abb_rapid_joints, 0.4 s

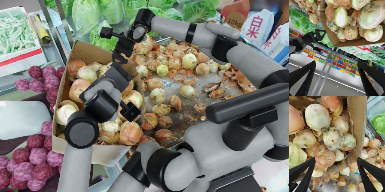R joints -79 0 -55 -63 53 62 -18, 555 138 423, 32 40 -86, 86 -50 9, 89. L joints 43 73 127 -141 31 -36 -90, 275 241 578, 78 -1 -63, -31 87 -39, 89. Camera -166 274 1068, 58 -21 -79, -34 -94 0
T_ROB_R: MoveAbsJ [-78.7,-0.2,-55.1,-63.3,53.1,62.4,-18.4], vmax, fine, tool0;
T_ROB_R: g_MoveTo 89.2;
T_ROB_L: MoveAbsJ [43.1,73.1,127.5,-140.8,30.9,-36.0,-89.7], vmax, fine, tool0;
T_ROB_L: g_MoveTo 89.2;

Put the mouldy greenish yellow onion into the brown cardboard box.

T_ROB_R: MoveAbsJ [-78.5,-1.0,-54.9,-62.4,52.9,62.8,-19.0], vmax, fine, tool0;
T_ROB_R: g_MoveTo 90.0;
